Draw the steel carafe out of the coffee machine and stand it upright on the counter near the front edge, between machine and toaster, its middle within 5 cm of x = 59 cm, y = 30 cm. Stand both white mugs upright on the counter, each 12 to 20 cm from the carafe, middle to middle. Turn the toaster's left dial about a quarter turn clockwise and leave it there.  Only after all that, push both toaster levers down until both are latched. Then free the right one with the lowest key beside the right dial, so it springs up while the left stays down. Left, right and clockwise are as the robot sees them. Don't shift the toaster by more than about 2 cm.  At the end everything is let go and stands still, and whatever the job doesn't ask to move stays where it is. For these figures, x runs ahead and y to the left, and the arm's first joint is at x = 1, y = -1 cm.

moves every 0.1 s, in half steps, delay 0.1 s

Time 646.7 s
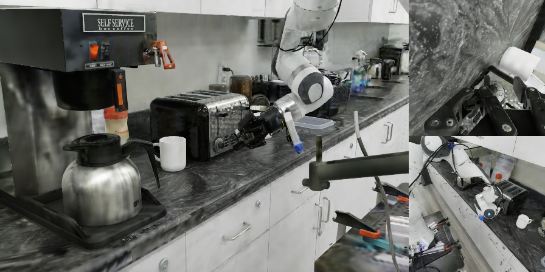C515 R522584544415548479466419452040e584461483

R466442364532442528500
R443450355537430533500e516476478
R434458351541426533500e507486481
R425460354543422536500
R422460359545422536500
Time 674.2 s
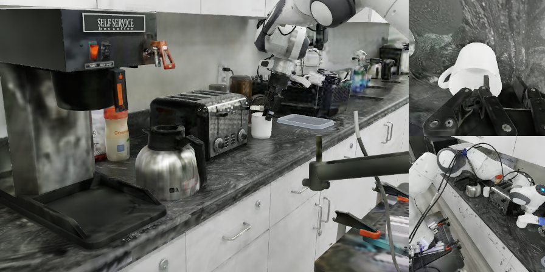C515 R558584617472596494516498401042e591478510

R493528519500504502495
R497516518500504500495
R495506517500502500488
R495504515500502500492
R495504515500502500482
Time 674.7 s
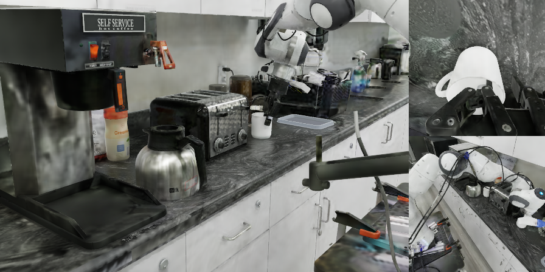C515 R557587617471596494515498401028e591479511

R496504513500502500488
R498504512500502500474
R500504510498502498484
R499504506498502498484
R502504502498502498492
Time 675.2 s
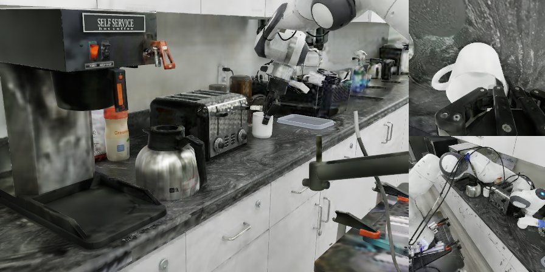C515 R557587619471596494514498401008e592480512

R500504498498500500492
R501502496500500500492
R501502496
R501502496
R501502496
R501502496
R501502496
R501502496
R501502496
R501502496
R501502496
R501502496
R501502496
R501502496
R501502496
R501502496
R501502496
R501502496
R501486496
R501470496
R501438492
R502406488
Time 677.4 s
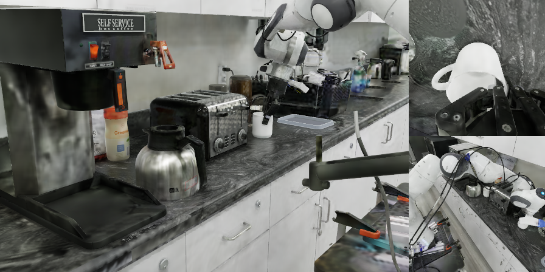C515 R557587619472596495514498401008e592479512

R510400465500502502492
R518400442498506502492
R534422396498510502492
R544444359498512502492
R540458332500514502492e550354383
